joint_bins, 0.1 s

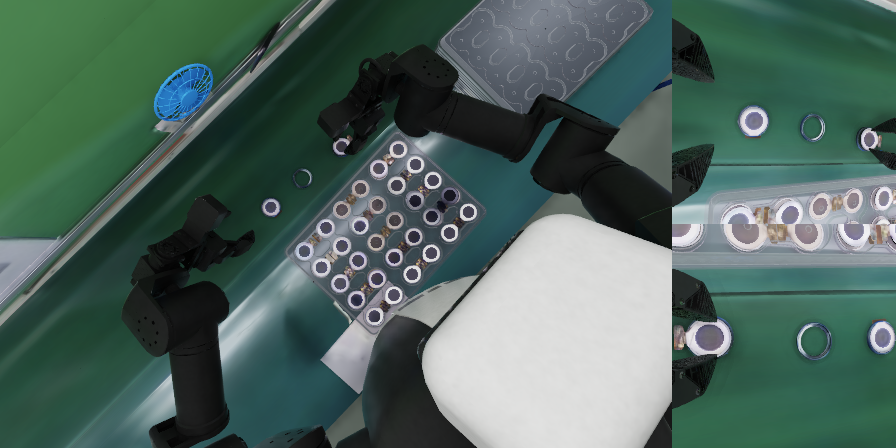R joints -36 -22 51 -84 27 27 78, 436 -43 -5, -8 37 -93, 98 22 0, 31. L joints 6 41 -5 -124 -24 49 -78, 370 251 64, 18 -43 -88, -93 -38 0, 59. Camera 225 85 877, 5 -3 -100, -47 -88 0

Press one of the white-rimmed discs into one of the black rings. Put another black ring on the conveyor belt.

128 128 128 129 128 127 127 82 128 128 128 128 128 128 128 163
